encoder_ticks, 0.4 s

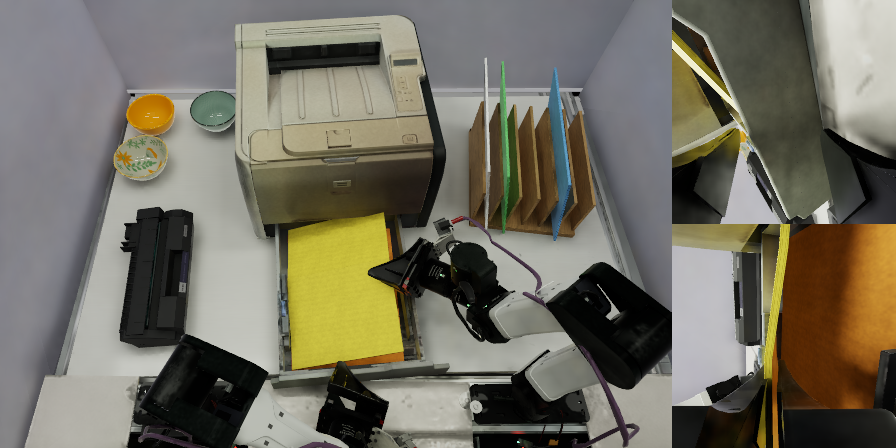R joints 35 85 13 56 -19 71, 227 -34 93, 55 80 -26, 4 -33 -94, 5. L joints -116 107 56 -50 -56 -12, 25 33 52, 79 -27 -55, -51 19 -84, 65. Camera -167 46 958, 50 0 -87, 0 -100 0
2441,3015,2198,2683,1830,2852,5,730,3267,2686,1483,1410,1916,65

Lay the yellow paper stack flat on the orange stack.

2439,3023,2184,2689,1824,2855,0,717,3263,2686,1491,1445,1903,63
